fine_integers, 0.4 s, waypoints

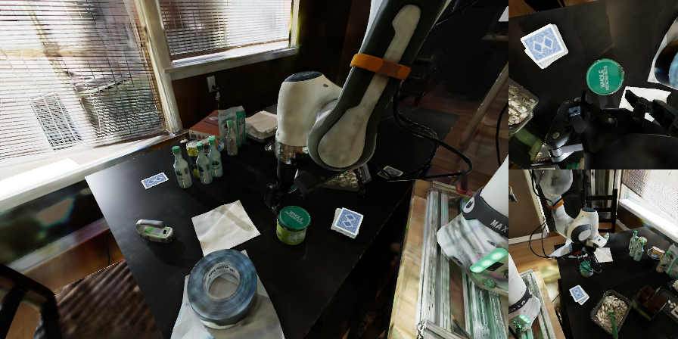R 407 104 86, 1 0 -100, 34 94 0, 88. Camera 228 499 523, 48 -65 -59, -81 -58 -3
40663,10413,8634,5332,30820,-24,8800

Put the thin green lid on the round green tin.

40848,10321,16356,5334,30944,-55,8800
